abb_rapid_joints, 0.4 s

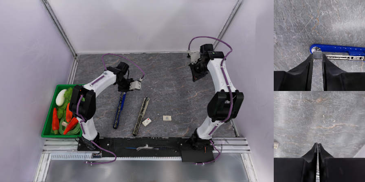R joints -3 101 96 -68 -7 -22, 361 -312 179, 31 12 -94, 35 -94 0, 0. L joints -26 106 81 -51 19 72, 341 113 85, 7 -39 -92, -98 15 -13, 14. Camera -162 16 963, 49 3 -87, 0 -100 -3
T_ROB_R: MoveAbsJ [-3.3,100.6,95.7,-67.7,-7.2,-22.2], vmax, fine, tool0;
T_ROB_R: g_MoveTo 0.0;
T_ROB_L: MoveAbsJ [-25.5,106.0,80.8,-51.4,19.1,72.0], vmax, fine, tool0;
T_ROB_L: g_MoveTo 13.9;

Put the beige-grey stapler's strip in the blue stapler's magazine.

T_ROB_L: MoveAbsJ [-22.3,106.2,78.2,-50.1,20.1,75.7], vmax, fine, tool0;
T_ROB_L: g_MoveTo 10.0;
